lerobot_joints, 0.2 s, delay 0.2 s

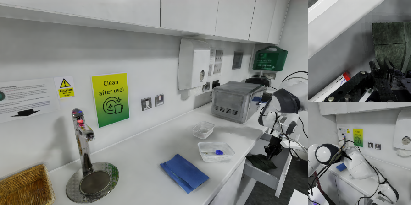R joints -27 44 -33 -108 46 130 -59, 330 -487 -145, 9 18 -98, 50 84 20, 12. Camera 141 643 539, 75 -58 -32, -61 -79 0
{"j1.pos": -27.2, "j2.pos": 44.3, "j3.pos": -33.4, "j4.pos": -107.8, "j5.pos": 46.0, "j6.pos": 129.6, "j7.pos": -58.9, "grip.pos": 14}

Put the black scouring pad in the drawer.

{"j1.pos": -29.3, "j2.pos": 45.6, "j3.pos": -32.0, "j4.pos": -106.1, "j5.pos": 47.4, "j6.pos": 129.5, "j7.pos": -60.6, "grip.pos": 0}
